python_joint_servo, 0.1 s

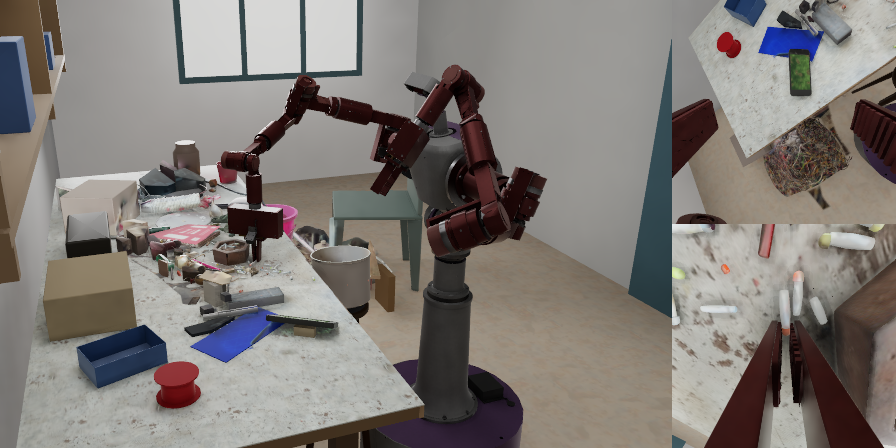R joints 27 90 -27 -56 118 78 -4, 564 -122 17, 0 0 -100, 80 -60 0, 5. L joints -33 51 -46 -115 -98 127 -37, 380 376 359, 56 -2 -83, -52 -78 -34, 92. Camera 962 1676 790, -32 -88 -34, -94 34 0
right.servo_j([0.468, 1.567, -0.479, -0.977, 2.066, 1.354, -0.076])
right.gripper.move(0.005)
left.servo_j([-0.579, 0.885, -0.802, -2.015, -1.717, 2.218, -0.642])
left.gripper.move(0.092)

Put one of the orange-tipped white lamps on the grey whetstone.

right.servo_j([0.486, 1.562, -0.470, -0.975, 2.077, 1.373, -0.083])
right.gripper.move(0.002)
left.servo_j([-0.578, 0.882, -0.804, -2.010, -1.713, 2.219, -0.633])
